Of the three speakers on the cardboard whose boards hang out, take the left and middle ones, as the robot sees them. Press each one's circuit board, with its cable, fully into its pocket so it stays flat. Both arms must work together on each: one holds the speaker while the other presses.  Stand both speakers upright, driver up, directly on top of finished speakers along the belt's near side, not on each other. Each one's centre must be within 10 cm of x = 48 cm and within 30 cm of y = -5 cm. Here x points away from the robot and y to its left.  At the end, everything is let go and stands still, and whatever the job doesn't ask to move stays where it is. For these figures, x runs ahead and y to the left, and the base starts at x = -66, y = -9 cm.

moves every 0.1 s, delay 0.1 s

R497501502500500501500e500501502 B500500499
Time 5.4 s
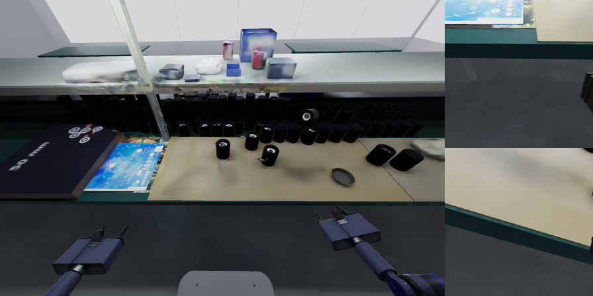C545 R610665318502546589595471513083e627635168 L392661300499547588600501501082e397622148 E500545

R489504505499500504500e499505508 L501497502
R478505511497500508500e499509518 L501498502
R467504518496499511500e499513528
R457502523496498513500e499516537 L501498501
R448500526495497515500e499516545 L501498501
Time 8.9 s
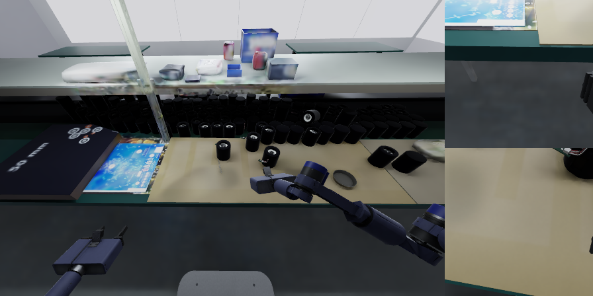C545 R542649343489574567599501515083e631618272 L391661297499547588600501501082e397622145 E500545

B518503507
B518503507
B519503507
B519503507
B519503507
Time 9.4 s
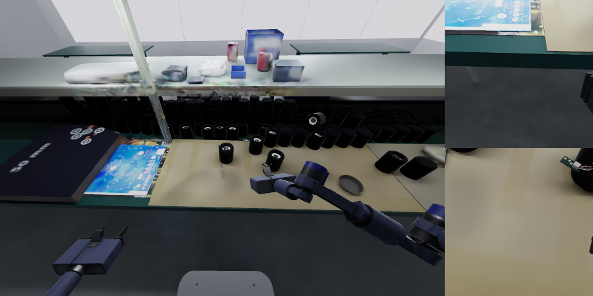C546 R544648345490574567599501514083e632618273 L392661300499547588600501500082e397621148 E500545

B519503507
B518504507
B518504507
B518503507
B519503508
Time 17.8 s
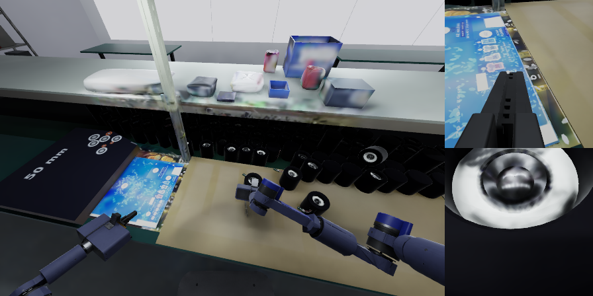C545 R536666344513574566598501480083e609626270 L412653311544540580588496453000e344615172 E500545

L506498504501505499500
R500494500 L506498505501505499500
R500488500 L510497507501508499500
R500493500 L506497505501505500500
R496494500500496500490 L506497506501505500500
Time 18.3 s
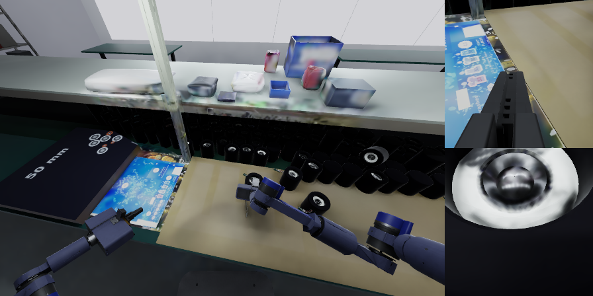C545 R534667342513575565598500480083e607627270 L414654312554537575582495443000e332612182 E500545

R492491499500493500490 L510498506501508499500
R495494500501496500490 L505497505501505499500
R495494499501496500490 L506497506501505499500
R491491499500494500490 L510497507501508499500
R494494500500496500490 L505497506501505500500
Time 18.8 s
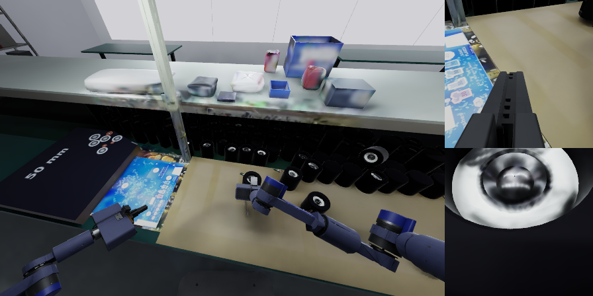C545 R530662342506575566600500490083e608626271 L420653314565535568574494433000e324607195 E500545

R494494500500496500490 L505497506501505500500
R492492499500493500490 L510497507501508499500
R495494499500495500490 L505497506502505500500
R495494500500496500490 L506498505501505500500
R491492499500494500490 L510497507501507499500
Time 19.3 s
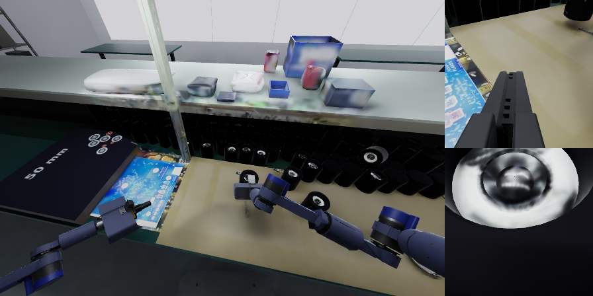C545 R530657343501575566600500499083e612622274 L426650318572534560566494425000e319598210 E500545

R494494500500496500490 L506497506501505500500
R495494500500496500490 L507496506501505499500
R492491499500493500490 L510496507501508499500
R494494500501496500490 L506496507502505500500
R494494499500496500490 L505495508502505499500
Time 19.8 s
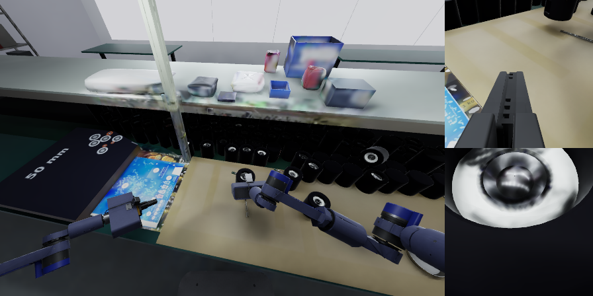C545 R524656342495574567600500508083e611622275 L428650320579531553558495418000e316594222 E500545

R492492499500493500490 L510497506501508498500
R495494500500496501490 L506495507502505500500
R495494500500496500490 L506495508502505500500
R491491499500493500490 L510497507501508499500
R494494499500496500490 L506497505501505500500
